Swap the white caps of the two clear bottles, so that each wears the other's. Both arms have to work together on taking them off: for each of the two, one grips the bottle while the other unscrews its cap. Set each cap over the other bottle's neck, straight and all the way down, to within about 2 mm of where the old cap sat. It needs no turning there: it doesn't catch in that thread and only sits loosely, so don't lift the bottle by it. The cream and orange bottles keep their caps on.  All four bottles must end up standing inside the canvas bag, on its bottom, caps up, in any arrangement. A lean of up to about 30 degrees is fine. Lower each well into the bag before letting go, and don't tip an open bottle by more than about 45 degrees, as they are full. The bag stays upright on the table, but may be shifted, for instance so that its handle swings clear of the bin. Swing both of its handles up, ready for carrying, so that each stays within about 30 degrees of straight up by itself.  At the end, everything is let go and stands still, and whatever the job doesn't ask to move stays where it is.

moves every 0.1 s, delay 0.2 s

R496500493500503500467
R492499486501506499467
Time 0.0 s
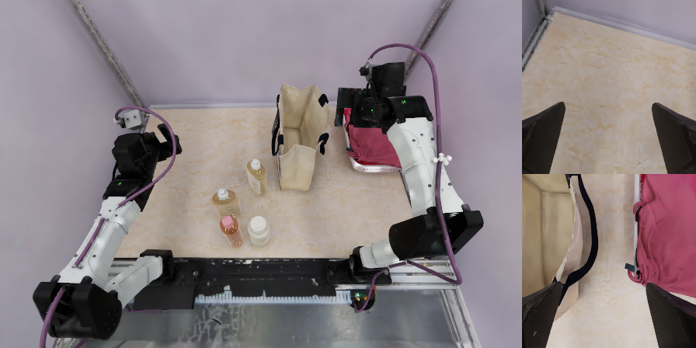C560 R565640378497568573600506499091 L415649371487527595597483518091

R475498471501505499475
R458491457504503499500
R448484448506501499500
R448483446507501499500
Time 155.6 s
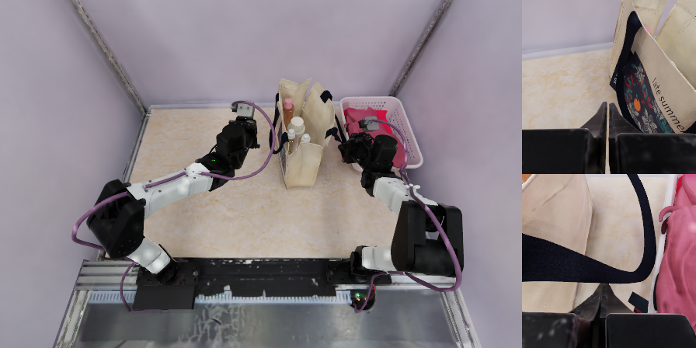C560 R566673381473531591596519522000 L490648385527514595596493474000

R502414513514509496500 L534477494499498502500
R489433507508507498500 L536492495498498504500
R475452503504504499500 L536501495497499504500
R470459502503503500500 L535501496498499503500
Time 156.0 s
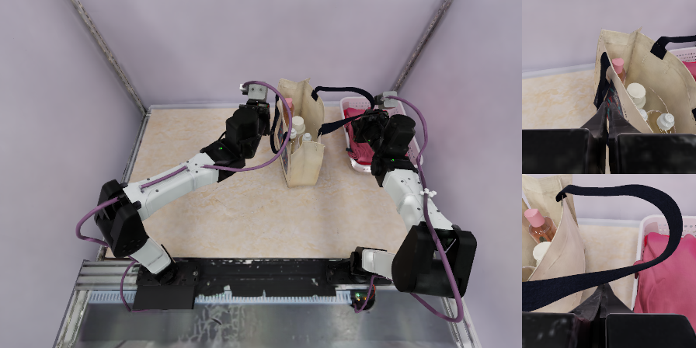C560 R569646386482516597598511516000 L501631384528509596596491473000

R470464501504502500500 L530500498
R470466501504501501500 L525501499
R475472502504502502500 L522504499
R478477503504502502500 L520507499
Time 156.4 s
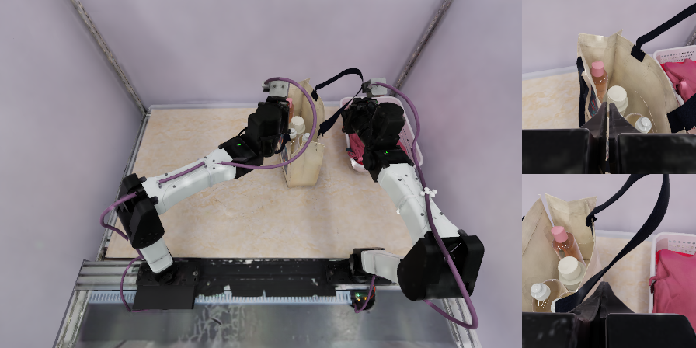C560 R558637386481515597598508517000 L513629383529510595596492472000

R481483504503502502500 L519507499499499502500
R481487506502502502500 L518506499499500501500
R482488507502501503500 L512505499
R481490507502500503500 L507504499
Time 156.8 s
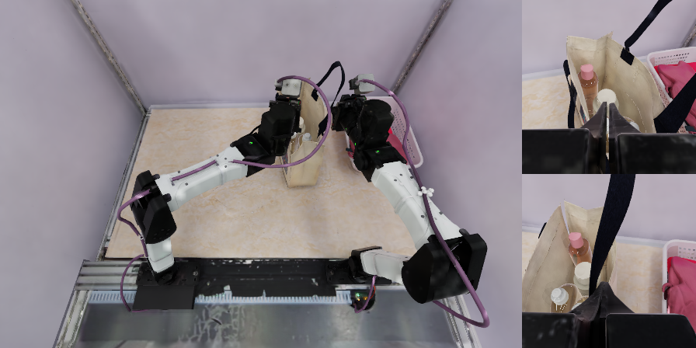C560 R550633385480513597598507519000 L520629383529510595596493472000

R488490506502500503500 L495503493
R494489506502501503500 L486501488500500500500
R502489499501498503500 L473502482
R506491492501495503500 L462498476
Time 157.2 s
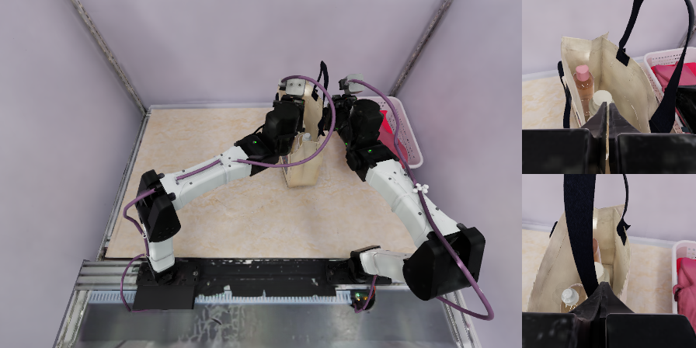C560 R544634386479514597598506520000 L521630383529511595596493472000

R517493484500495503500 L453489470502499497500
R526493477500495503500 L448485467503499496500
R529500467498495503500 L442492461502499498500
R526508460496494502500 L439500457500499500500
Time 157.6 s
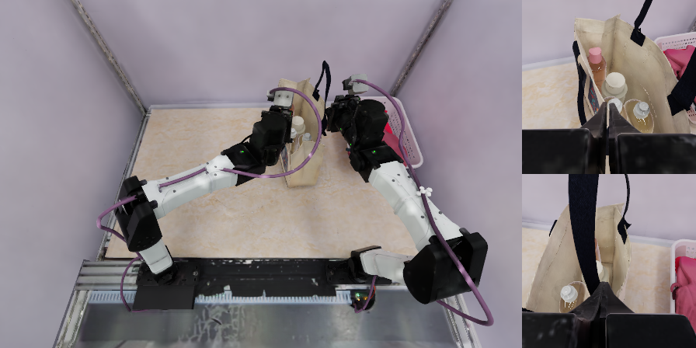C560 R548633383478514597598507521000 L511633376529513595596495472000

R521513448495493502500 L437505454
R518513439496492502500 L436508453499498501500
R520507441499495502500 L442509455499499501500
R522502447502498501500 L449509458500499501500
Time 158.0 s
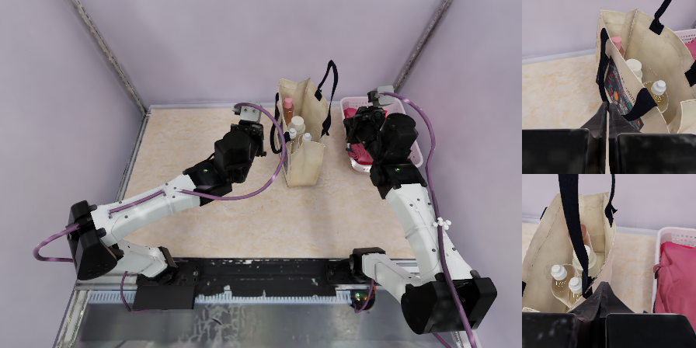C560 R559633371478514597597509521000 L492631363529512595596494472000

R518502464502500500500 L463510469500500501500
R514504477500500500500 L475512478
R505506490 L487514489498499503500
R500508498497497500500 L495517495497500504500
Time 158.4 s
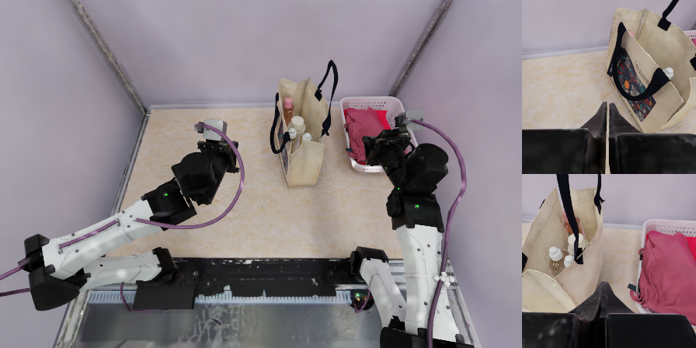C560 R568630354482508598598509517000 L477628351529508595595490472000

R497508500497497500500 L498519497497500505500
R497506501498497500500 L498517498497500504500
R498505501 L499515498498500504500
R499504501 L499515498498500503500
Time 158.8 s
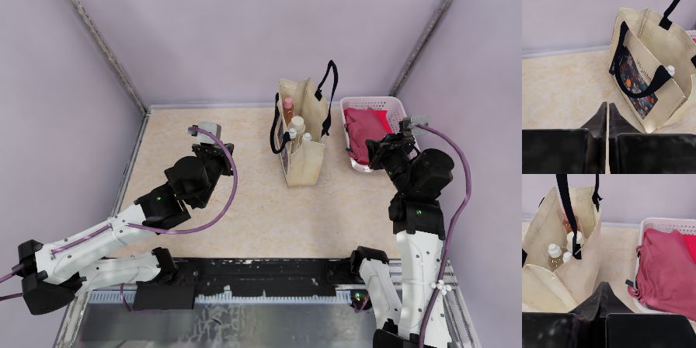C560 R569631352482509598598509517000 L475628350529508595595491472000

R498503501 L499512498498500503500
R499502501 L499507498
R500502501
R501502501
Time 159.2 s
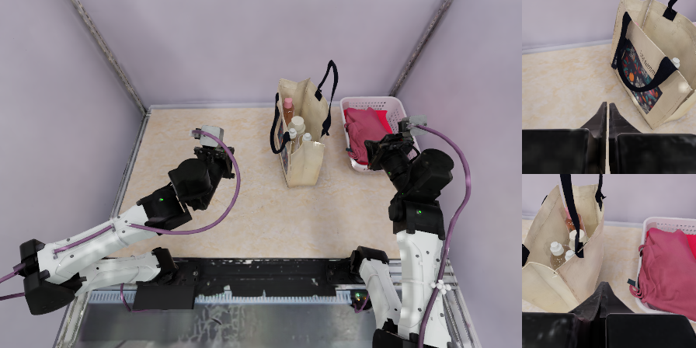C560 R568632352480509597598509520000 L475632349529511595596493472000

hold
hold
hold
hold
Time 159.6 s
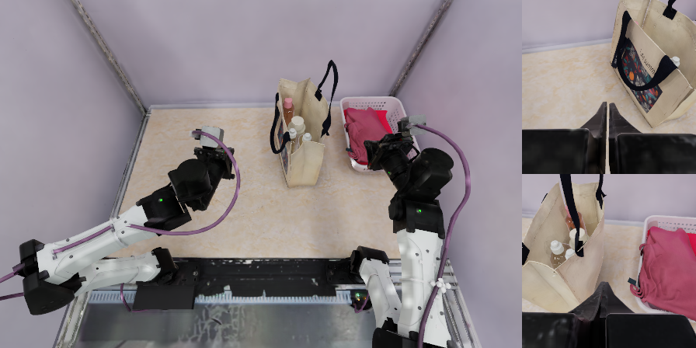C560 R568632352479510597598509520000 L475632349529511595596493472000

hold
L513493503504502491500
L525486506508505483500
L540506510508508482500
L551527514507510485500
L558547515504512489500
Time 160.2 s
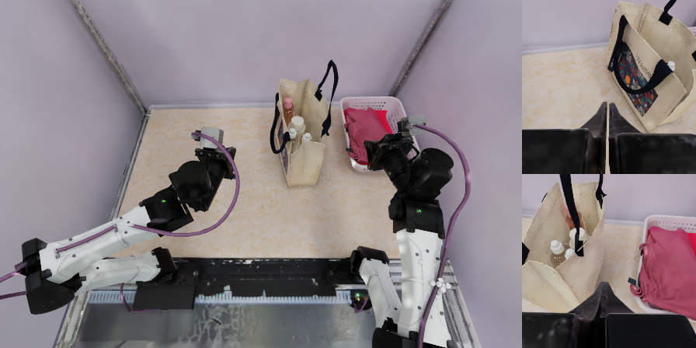C560 R568632352479510597598509520000 L477632350530507595595488471000

L561552514503513491500
L559553513502513491500
L556554512502512492500
L548553510501510495500
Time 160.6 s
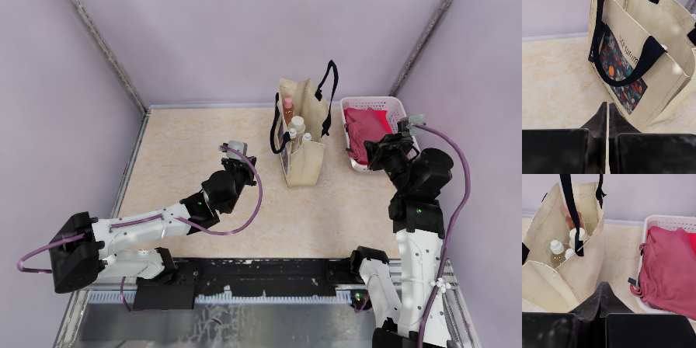C560 R568632352479510597598509520000 L493656355538508592592486464000

L541549509500509497500
L531530506500507497500
L524515505501506496500
L519497504503504494500
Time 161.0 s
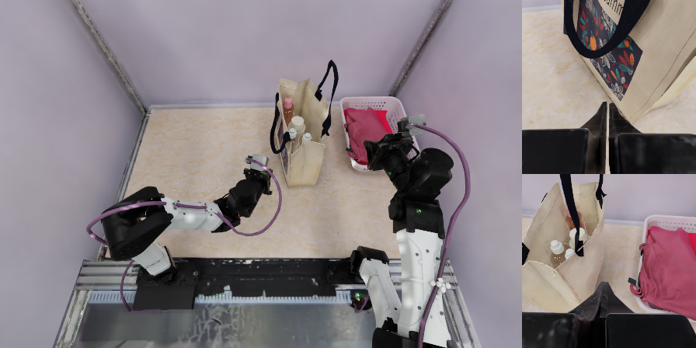C560 R568632352479510597598509520000 L503677358542514589590488459000

L516487504504504493500
L514485504503503493500
L513485504503503494500
L513487504503503495500
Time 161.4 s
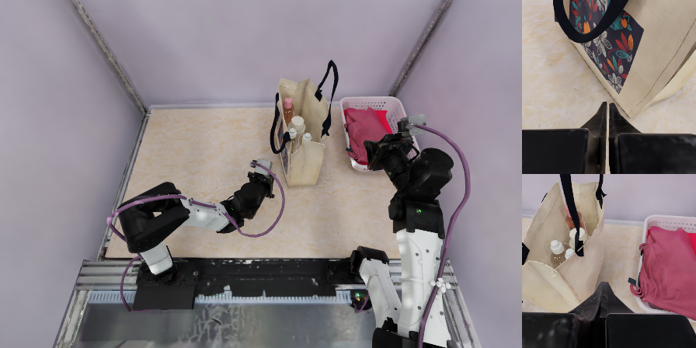C560 R568632352479510597598509520000 L505682358544515589590488458000

L512487504503503495500
L511489503502503496500
L506494502501502498500
L502499501
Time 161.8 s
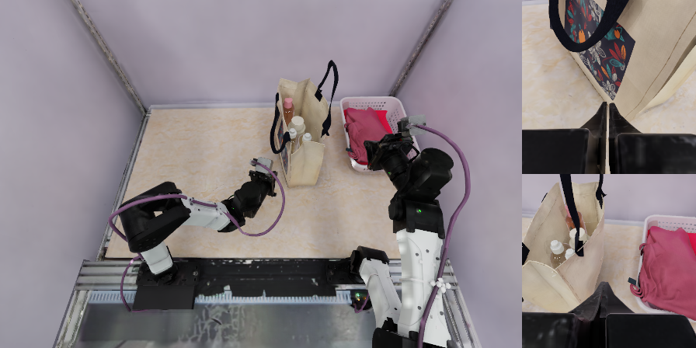C560 R568632352479510597598509520000 L507680359546512588589485456000

hold
L499502501
L498502501
L498501501
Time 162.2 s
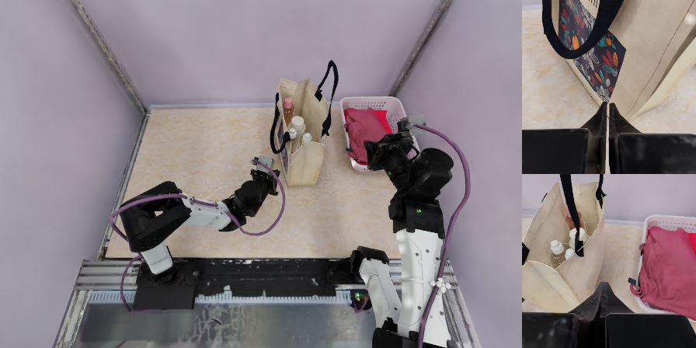C560 R568632352479510597598509520000 L509678359548511587587484454000

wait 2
L503503506500501501500
L508504512499502501500
L511505521
L511506527
L509507529
L509508527
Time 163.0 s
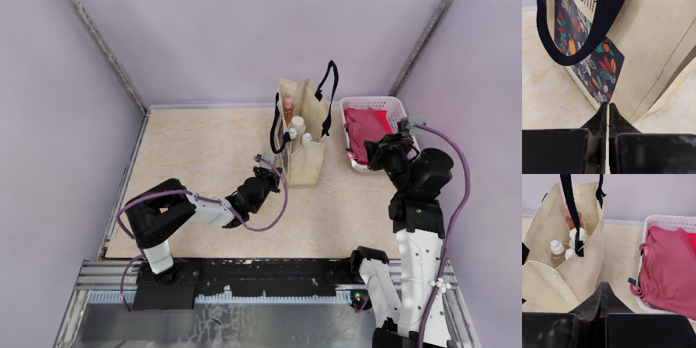C560 R568632352479510597598509520000 L512679363548510587587483454000

L507507524
L504505523
L501505522
L500505522499500503500
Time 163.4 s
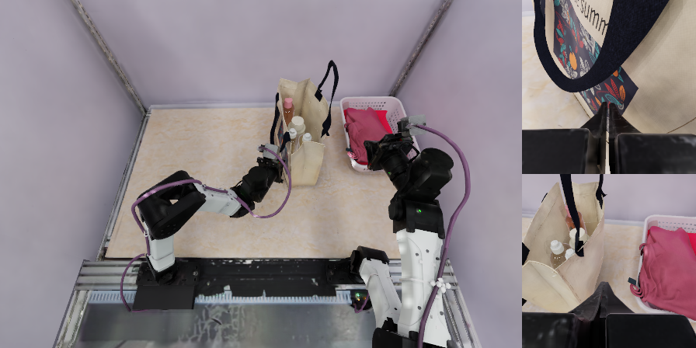C560 R568632352479510597598509520000 L514680372548510587587482454000

L498506522500500505500
L497506522500499506500
L487502525502496508500
L478496529503493509500
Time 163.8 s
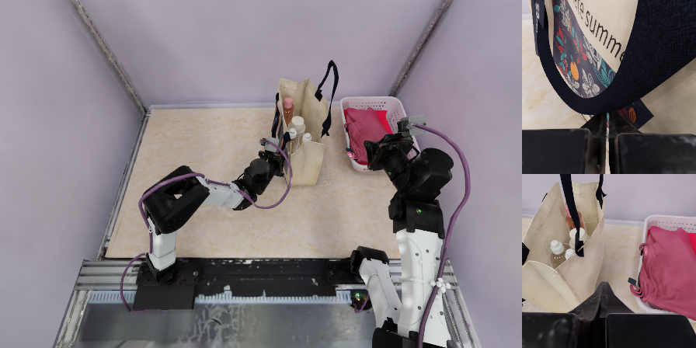C560 R568632352479510597598509520000 L516681377550512586586483453000

L468491531504489508500
L459486534504485508500
L450477533503481506500
L444466531503478505500
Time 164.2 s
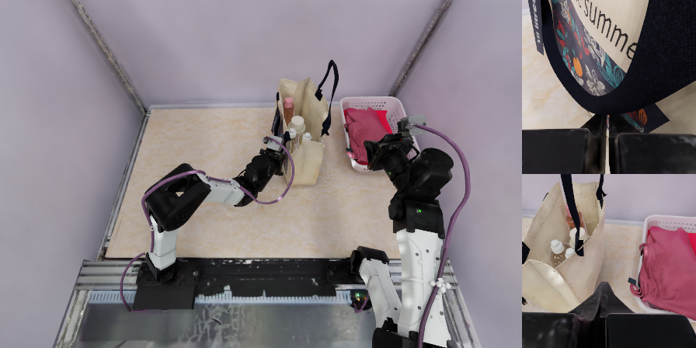C560 R568632352479510597598509520000 L514685380549517585587489452000

L444451524504477503500
L444439518505477502500
L451431512506480501500
L458428508506483500500
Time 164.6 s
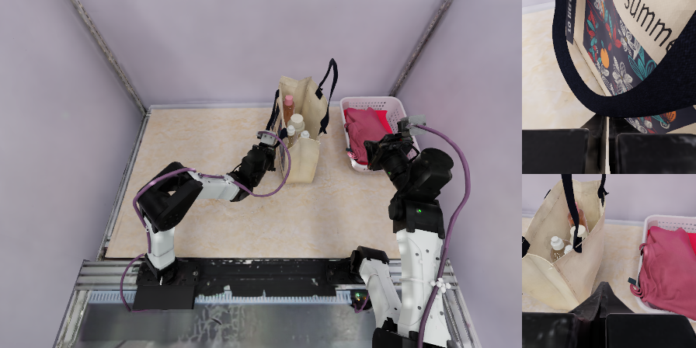C560 R568632352479510597598509520000 L505683384539523589592495462000

L468426506506486499500
L475425505506488499500
L484426505505490499500
L490430504505491499500
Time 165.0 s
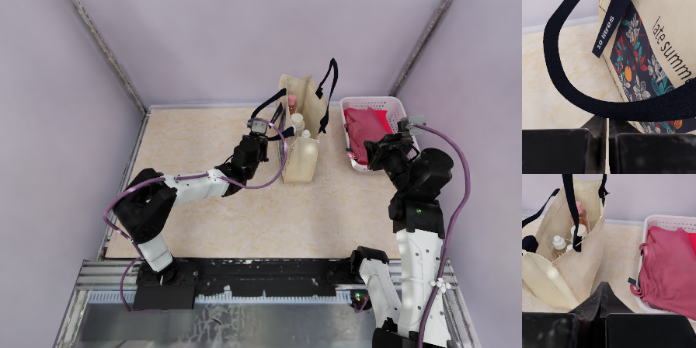C560 R568632352479510597598509520000 L497668385528522593596497472000

L501441501503493500500
L510451497501494502500
L520460495500495502500
L530468494500497502500
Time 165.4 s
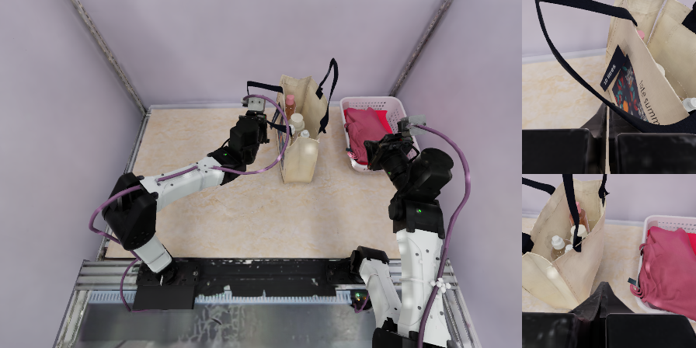C560 R568632352479510597598509520000 L497645388523514596597493478000

L534484495498498503500
L535495496497498504500
L530500497497498504500
L526501498498497503500
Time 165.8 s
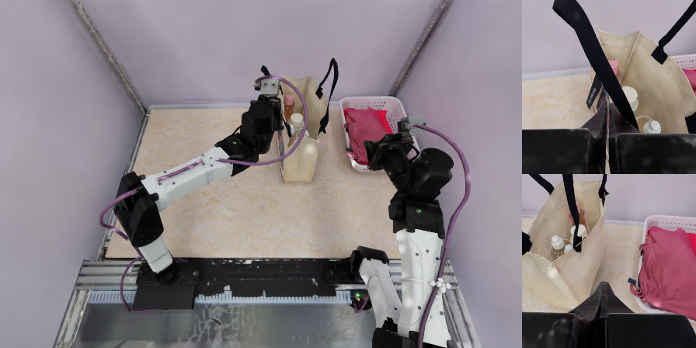C560 R568632352479510597598509520000 L508631388524509597597491477000

L520503499498497503500
L518504500498497502500
L516504500498498502500
L516503500499498501500
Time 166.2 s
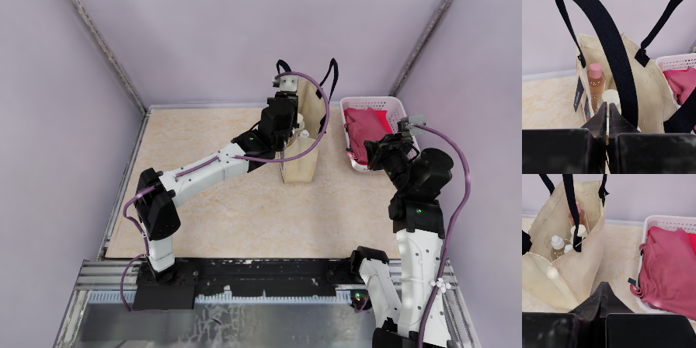C560 R568632352479510597598509520000 L518630388524510597597492477000

L509503499
L504503498
L492502491499498500500
L484498486500498499500
